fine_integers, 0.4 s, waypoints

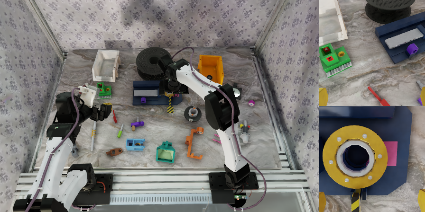R 410 -67 74, 21 -1 -98, 3 -100 1, 82. L 290 252 196, 78 -34 -53, -40 -92 0, 80. Camera -161 -6 947, 49 1 -87, -1 -100 -1
41025,-6668,7370,31154,477,3244,8186,29009,25176,19579,25331,-5266,14044,8015

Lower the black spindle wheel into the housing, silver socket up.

35563,-11059,11485,31043,-591,4018,7553,29017,25174,19599,25320,-5268,14074,7956
